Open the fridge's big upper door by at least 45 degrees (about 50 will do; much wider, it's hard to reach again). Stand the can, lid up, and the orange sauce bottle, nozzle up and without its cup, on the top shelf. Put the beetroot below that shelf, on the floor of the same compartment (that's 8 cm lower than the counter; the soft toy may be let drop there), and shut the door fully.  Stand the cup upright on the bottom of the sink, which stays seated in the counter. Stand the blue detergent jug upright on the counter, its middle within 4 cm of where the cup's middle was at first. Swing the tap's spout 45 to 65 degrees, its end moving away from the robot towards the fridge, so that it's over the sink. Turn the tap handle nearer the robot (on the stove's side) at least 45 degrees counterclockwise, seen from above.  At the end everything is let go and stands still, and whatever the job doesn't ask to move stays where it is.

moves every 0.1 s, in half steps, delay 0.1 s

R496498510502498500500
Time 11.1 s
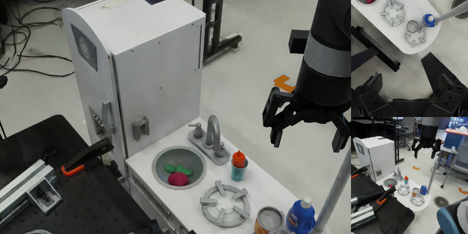C545 R550619350500600496599499489085

R485488537506494502500
R465478579510488504500
R444468622516480509500
R420466659522474511500
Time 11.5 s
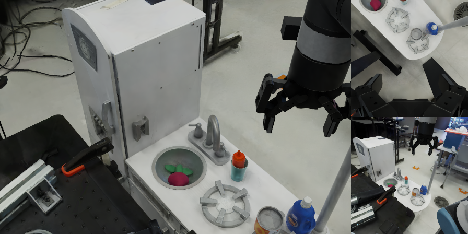C545 R545615361498600502600502495085

R401466689528468513500
R381472710530464513500
R364482721532460513500
R348496725536460513500
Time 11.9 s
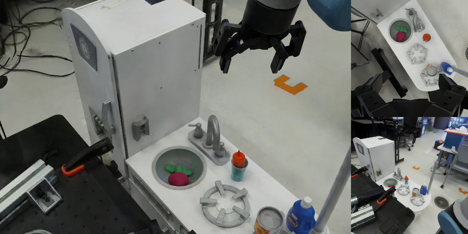C545 R525609398487597519598509518085

R336512720538458511500
R329526708538458511500
R327540690536458509500
R334552664534462509500
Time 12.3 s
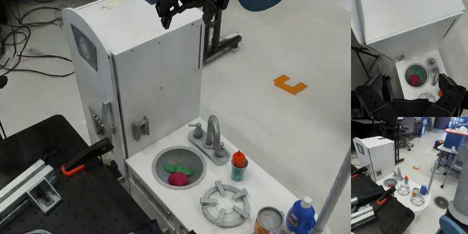C545 R495612436473589537589509544085

R345560639532466507500
R362562611530470507500
R385560584524474507500
R414550555518480505500
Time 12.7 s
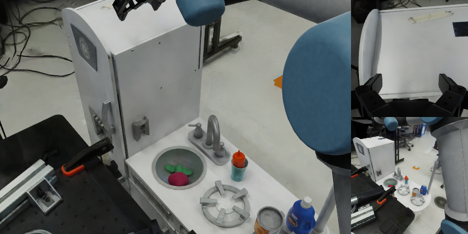C545 R469621459461579547578502562085

R447534530510488502500
R476520511
R492512502
R498508500
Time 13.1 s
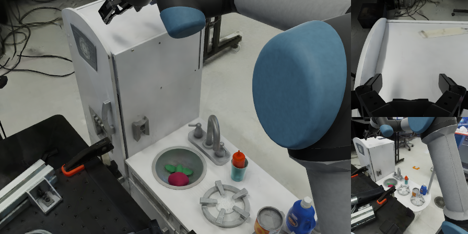C545 R463624463457576549575500566085

R498508500
R498508498
R498506498
R500504498
hold
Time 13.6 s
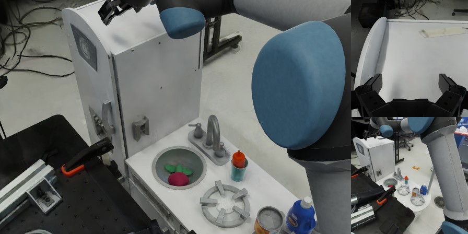C545 R463625463457576548575500566085

hold
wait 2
R490508498
R482514493
R474520491
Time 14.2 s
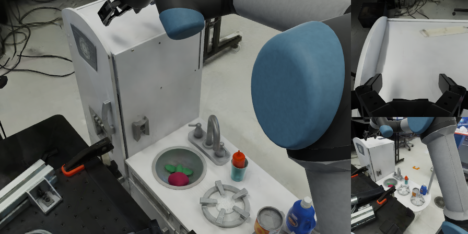C545 R461626462457577548575500566085

R474518491
R472520493
R472518493
R476514495
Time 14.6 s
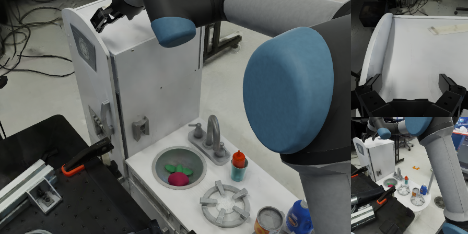C545 R457630460457577548575500566085

R476508489
R474500487
R471498481
R471498483
